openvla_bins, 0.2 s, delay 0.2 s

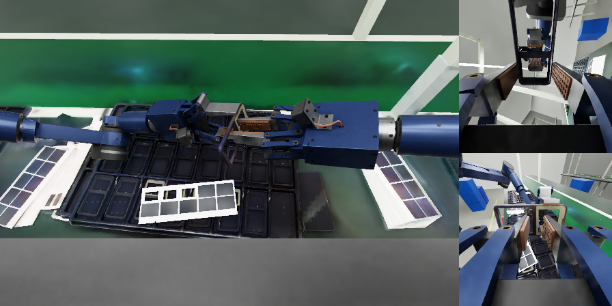R 25 -36 358, -88 -7 47, 34 -79 51, 21. L 15 -54 376, 88 6 -47, 34 60 72, 48. Base. Head 0 57. Camera 533, -1 -55 -84

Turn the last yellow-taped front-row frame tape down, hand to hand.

137 127 127 125 138 117 72 129 133 134 134 109 135 144 128 128 128 128 128
